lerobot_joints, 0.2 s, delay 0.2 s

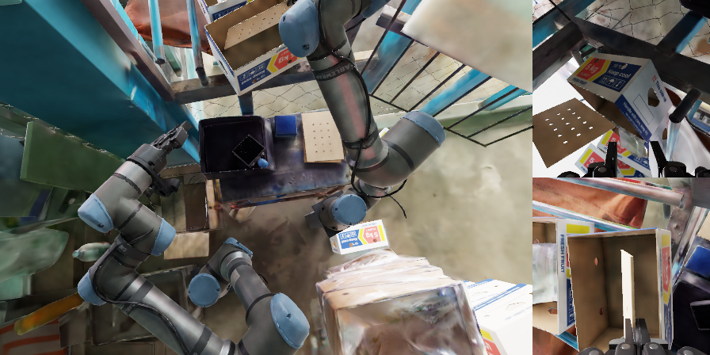R joints -76 -100 -36 -112 86 103, 568 -320 1280, 36 -1 -93, -93 -1 -36, 4. L joints -68 -60 -108 -76 27 195, 432 81 1181, 51 -74 -43, 40 65 -65, 30. Camera 83 9 1886, 17 -9 -98, -47 -88 0
{"right_j1.pos": -75.6, "right_j2.pos": -100.3, "right_j3.pos": -35.8, "right_j4.pos": -112.5, "right_j5.pos": 85.6, "right_j6.pos": 102.9, "right_grip.pos": 5, "left_j1.pos": -67.9, "left_j2.pos": -60.3, "left_j3.pos": -108.3, "left_j4.pos": -75.6, "left_j5.pos": 27.1, "left_j6.pos": 195.2, "left_grip.pos": 35}

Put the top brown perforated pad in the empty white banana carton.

{"right_j1.pos": -76.8, "right_j2.pos": -95.1, "right_j3.pos": -55.0, "right_j4.pos": -98.5, "right_j5.pos": 86.1, "right_j6.pos": 101.8, "right_grip.pos": 0, "left_j1.pos": -67.9, "left_j2.pos": -60.3, "left_j3.pos": -108.3, "left_j4.pos": -75.6, "left_j5.pos": 27.1, "left_j6.pos": 195.2, "left_grip.pos": 34}
